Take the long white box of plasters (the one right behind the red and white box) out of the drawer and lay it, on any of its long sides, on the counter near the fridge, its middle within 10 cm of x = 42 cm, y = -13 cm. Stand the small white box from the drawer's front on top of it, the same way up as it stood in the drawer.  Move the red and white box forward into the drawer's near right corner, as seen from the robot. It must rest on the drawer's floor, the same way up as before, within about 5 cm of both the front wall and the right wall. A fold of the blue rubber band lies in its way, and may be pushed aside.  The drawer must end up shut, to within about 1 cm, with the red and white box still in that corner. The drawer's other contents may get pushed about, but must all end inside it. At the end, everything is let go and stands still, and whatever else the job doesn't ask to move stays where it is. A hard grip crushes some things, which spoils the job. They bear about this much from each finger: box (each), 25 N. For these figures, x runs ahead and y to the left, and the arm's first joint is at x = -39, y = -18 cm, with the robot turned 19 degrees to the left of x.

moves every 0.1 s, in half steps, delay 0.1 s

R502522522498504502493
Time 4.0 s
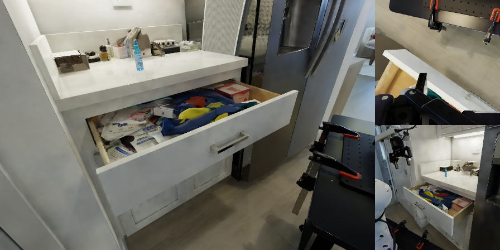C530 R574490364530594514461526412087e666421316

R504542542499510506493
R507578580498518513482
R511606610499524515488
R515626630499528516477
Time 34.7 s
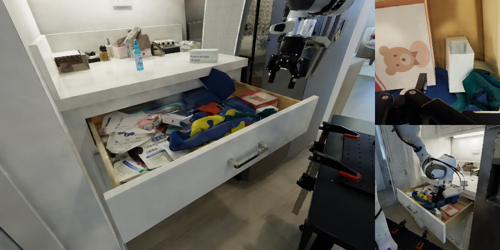C530 R581558420483598488540496408087e632415350

R508490490507500505500
R506490491505500503500
R505492495
R502496498
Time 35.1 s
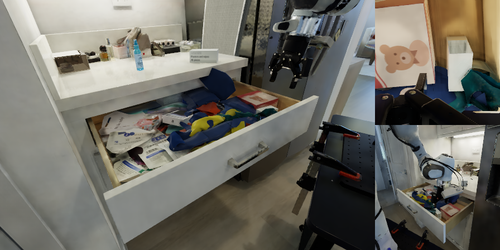C530 R582557419481598491540499408087e633414347

hold
R498504502
R496504503
R496504503
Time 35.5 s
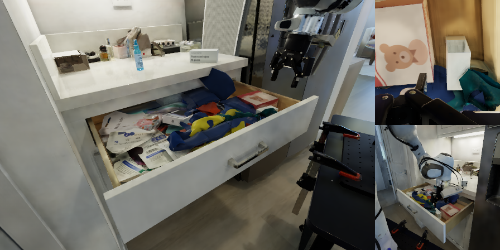C530 R582556418481598492540500408087e633414345

R496504503
R496504503
R496504503
R496504503
R496504503
R497504505
R497502505
R497502505
R499500504
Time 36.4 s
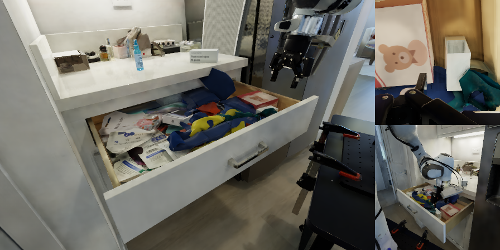C530 R582557418481598491540500408087e633414346

hold
hold
hold
hold
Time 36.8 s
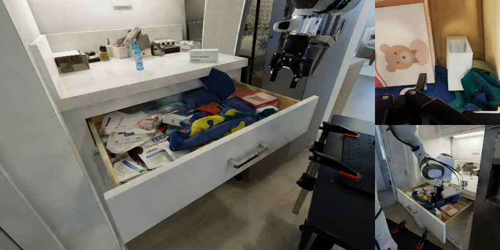C530 R582557419481598491540500408087e633414347

hold
R491522494502498500465
R482544489502498500465
R468572482500496500467
R462594473500496498477
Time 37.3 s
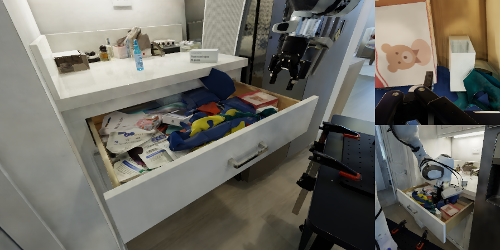C530 R581558419480598492539501408075e632415348

R466598474498496498487
R474592481
R482578489
R485566499
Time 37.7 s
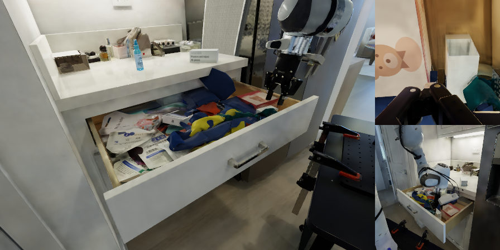C530 R576572415481598491540500409052e625418359

R488560502
R491556504
R493540503
R494526503
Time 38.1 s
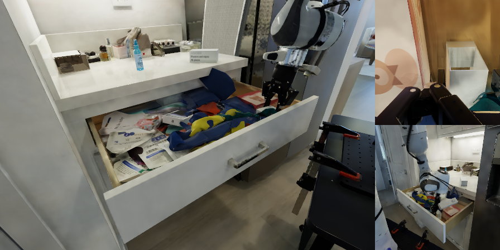C530 R575581415482598491541499409052e620422367

R494512503500498502485
R496502503502498502485
R496498503502498502487
hold
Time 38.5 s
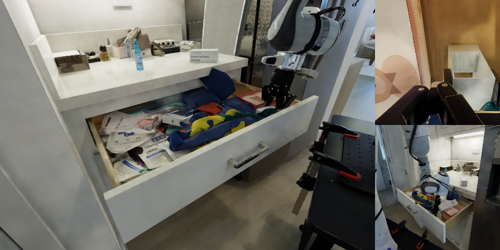C530 R575583415482598491541499409040e619423371

hold
hold
hold
hold
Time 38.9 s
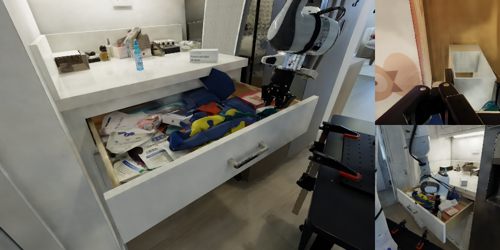C530 R575583415481598491542500409038e619423371

hold
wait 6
R504470499
R507440503
R511396504
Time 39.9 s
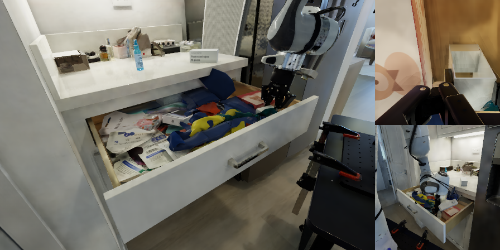C530 R574582416481598492542501409038e620423369

R516356501
R522346496
R524352487
R525396481
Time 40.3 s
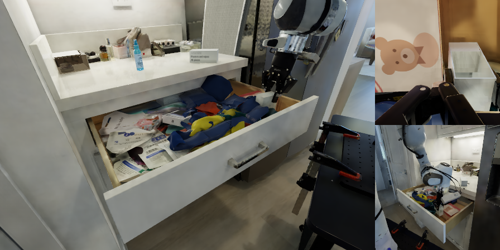C530 R574567419480598492543502410038e626418359

R524440477
R522474477497502494500
R521492480495502495500
R517498484495502495500
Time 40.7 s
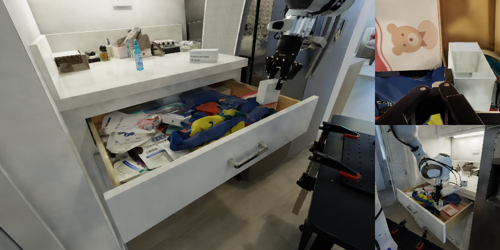C530 R575557418479598493543503410038e631415348

R512496490495502497500
R505492495
R501492496
R498494498
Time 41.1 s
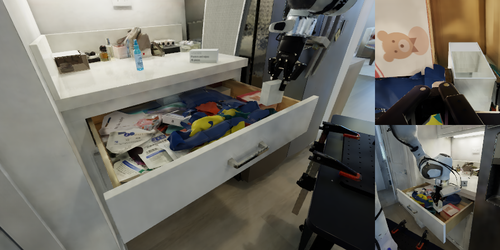C530 R577557417481598491542500409038e632414347

R496496499
hold
hold
hold
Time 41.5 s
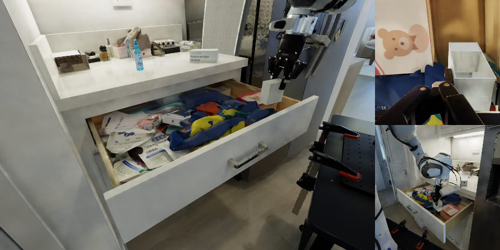C530 R577556417481598491542500409038e633414346

hold
R490480512500506500500
R480458522500514500500
R460414544500526500500
R443378564500534500500
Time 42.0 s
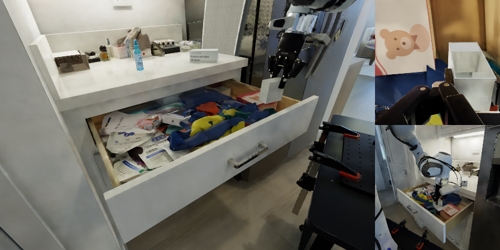C530 R576554417481598492538499408038e633414345

R432352578502540500500
R425340586502544500500
R419350597500548500500
R413362606498552500500
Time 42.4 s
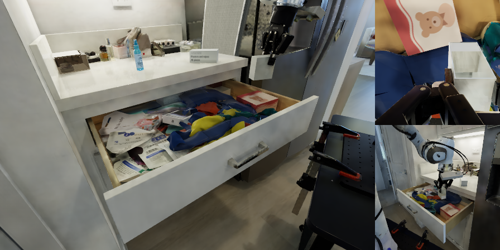C530 R567533427480598497519501402038e635414340

R401390623498546500500
R390414639496542501500
R377452654494534499500
R367482668492528500500
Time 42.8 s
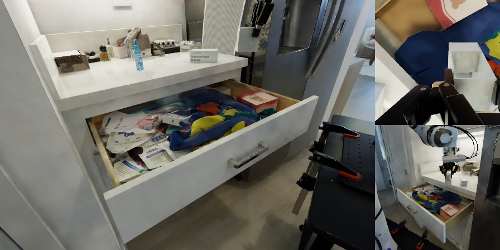C530 R555512441479598504495503400038e633414344

R361510677492524500500
R356526682492522502500
R355534681492520502500
R354534675492520502500
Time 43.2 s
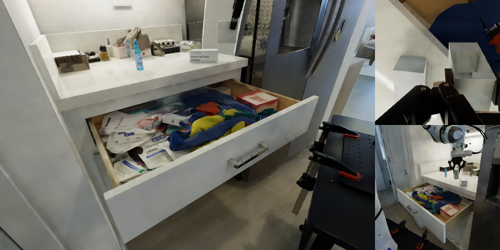C530 R540508463480598507482503402038e623420364

R373532653492516502500
R391530633494514501500
R424528594496510503500
R449524563496506503500
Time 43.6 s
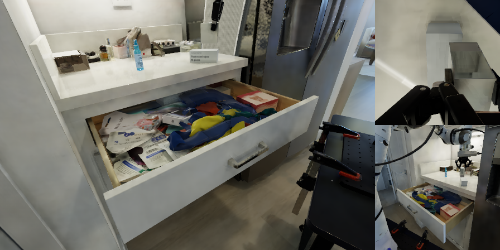C530 R524510481481598507474502404038e612432382

R471522538
R482518524
R487518519
R489522514
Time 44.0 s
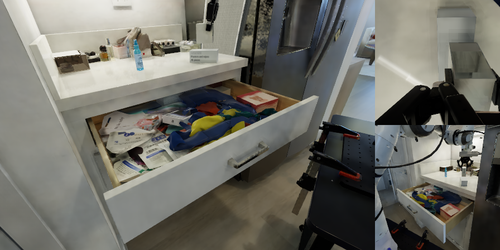C530 R521510486480598507472501404038e608438387

R488522512
R490520510
R493510505
hold
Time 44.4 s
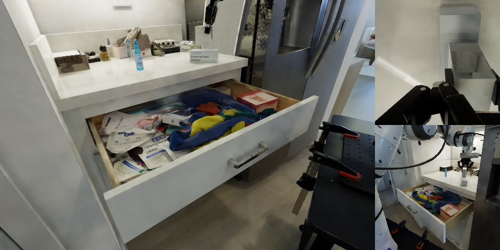C530 R519513487480598506472500404038e607440389

R500494498
R504492497
R503494495
R505498495
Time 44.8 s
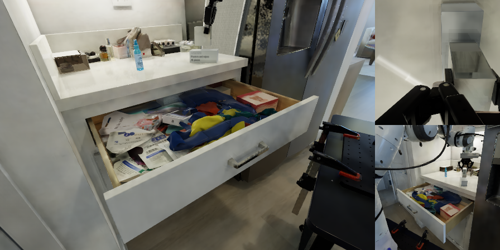C530 R519513488480598506472500404038e607441390

R505500495
R505500495
R505500495
R505500495
R505500495
R505500495
R505500495
R503498495
R504498497
hold
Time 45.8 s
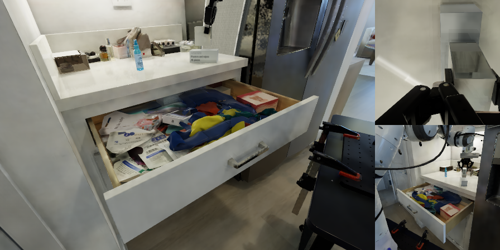C530 R519513487480598506472500404038e607441389

hold
hold
hold
hold
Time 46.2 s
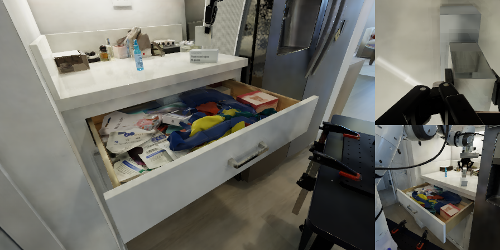C530 R520513487480598506472500404038e607441389

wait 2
R496514503500496500500
R496530503
R496538503500494500500
R495540505
R492538510
R490536512
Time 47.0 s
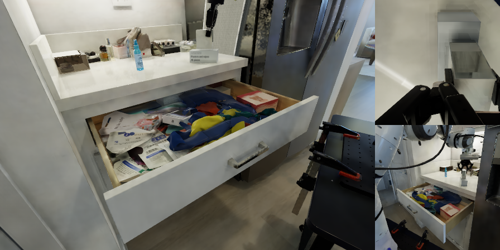C530 R521517486481598504474499404038e607441389

R488528512
R488520512
R489514514
R489510514
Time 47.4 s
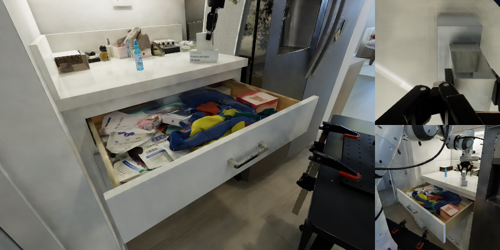C530 R521519486482598504474499403038e607441389

R489510514
R489510514
R488510512
R490510510
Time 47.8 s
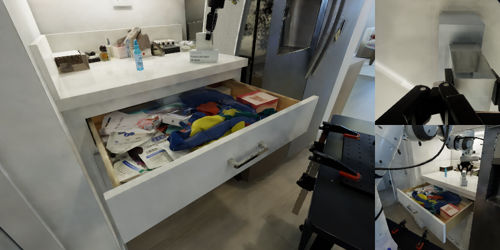C530 R520519487481598505474500403038e607441389

R493508505
R493508505
R493506505500500502516
R493506505500500502516
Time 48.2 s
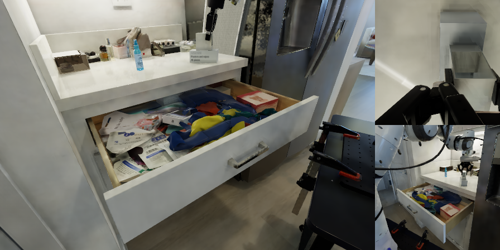C530 R520520487480598505474500403038e607441390

R496480503500500502525
R502448500500500500515
R512418490500500500518
R526402477498500498510
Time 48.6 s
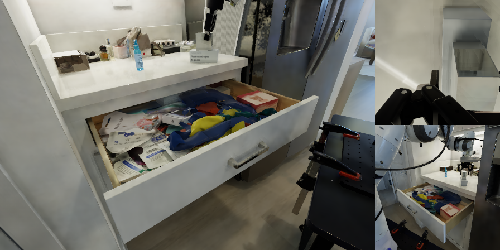C530 R519519488479598506474501403065e607442390

R553422445
R576444420495500497494
R605482388495500497486
R627512364495500497486
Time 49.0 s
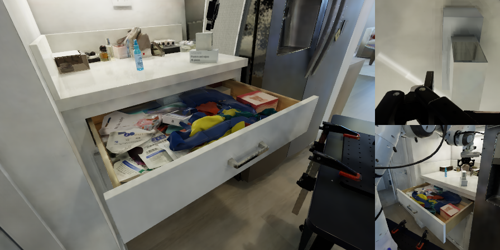C530 R523511486479598507474501403072e610437386

R633542365497522496475
R634562370497544496484
R626582384497564496469
R620594395497574496479
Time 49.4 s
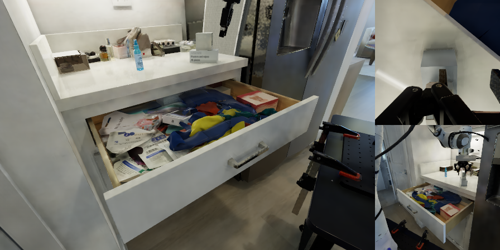C530 R536518473481598507466500406045e618426375

R617600408497580496471
R612600417497580496481
R601602430499576496472
R586604439501570496478
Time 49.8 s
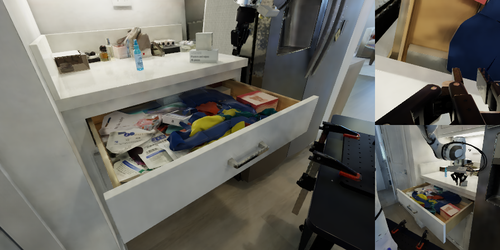C530 R550536463485598511435498424017e622422369

R561618456501550496488
R539632472502532498500
R522624488502518498500
R512612500500512498500
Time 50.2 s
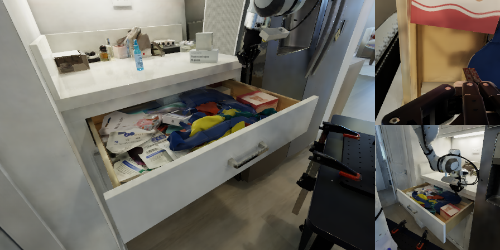C530 R557552458489598514420499440000e621423370

R507570505500508498500
R505530507502506500500
R504500509502506500500
R506484509502506498500
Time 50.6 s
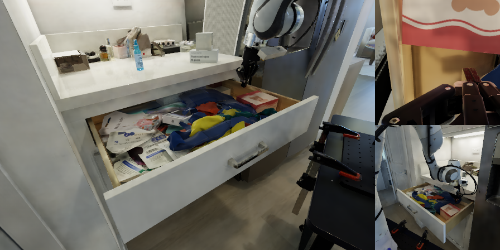C530 R558568457489599513419499442000e617428378

R505482507502506498500
R509484504502506498500
R508486500502506498500
R507488497
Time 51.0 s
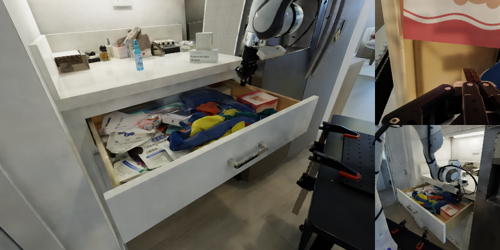C530 R558567458489598514418499443000e616428378

R507490495
R507492493
R508496490
R506500491
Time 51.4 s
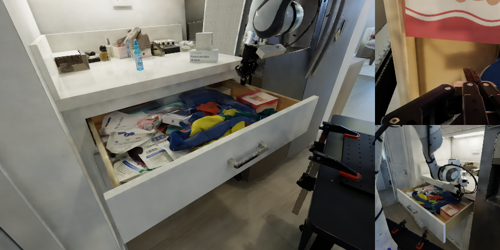C530 R558566459490598515417500444000e616428377

R506502491
R505502493
R502502498
R500500500
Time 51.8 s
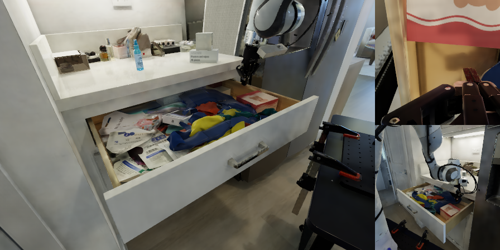C530 R559566458490598515417500444000e617427377

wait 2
R498526502
R497552505
R495584507
R490610512
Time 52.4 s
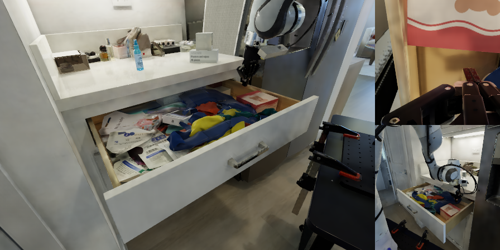C530 R559567457491599514417500444000e617427377

R491606508
R494590503
R510560480
R526540456
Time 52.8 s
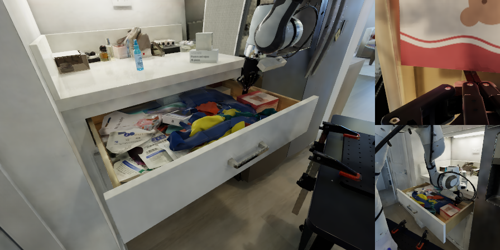C530 R560578456491599514417500444000e613432382

R539524436
R550512421
R550502421
R549494425
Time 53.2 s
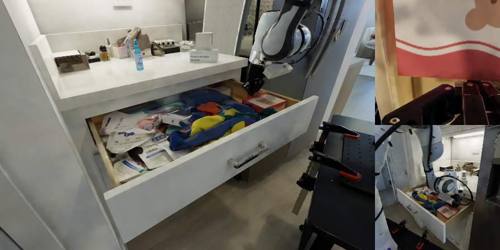C530 R565583448491599514417500444000e613432382

R541492437
R535492448
R523476461
R515462473
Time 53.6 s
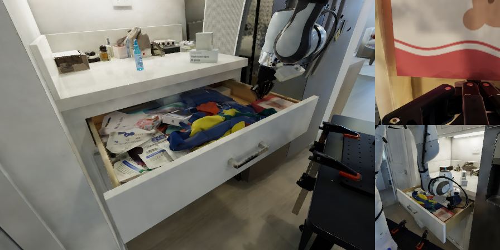C530 R571583439491599513417500444000e615428377

R506420480
R502386481
R501374482
R502374481
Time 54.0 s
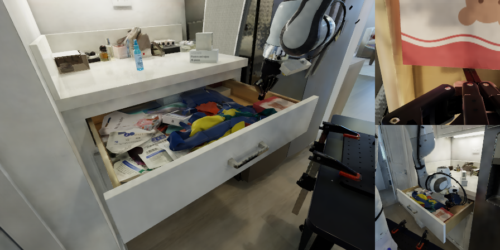C530 R572574437491599514417501444000e620423370

R505410485
R506450489
R507480493
R504498499
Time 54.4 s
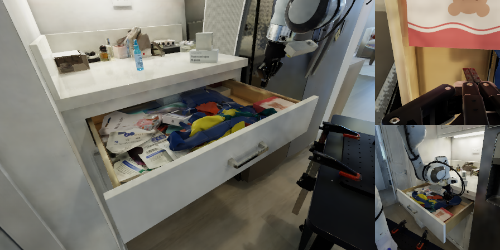C530 R572560435491598516416501445000e627417358

R500504502
R499502504
R497500505
R497500505
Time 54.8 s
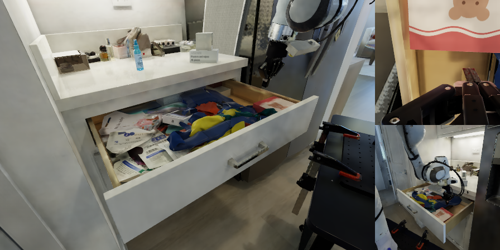C530 R573560434491598515417500445000e627417357

R497500505
R497500505
R497500505
R495500505
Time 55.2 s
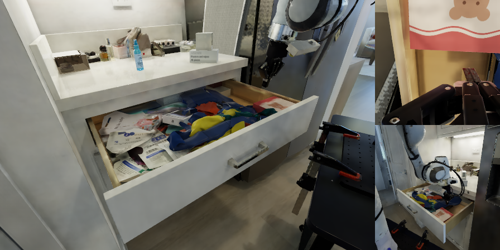C530 R573560434490598515417500444000e627417357

R495500505
R497502505
R496502503
R498504502
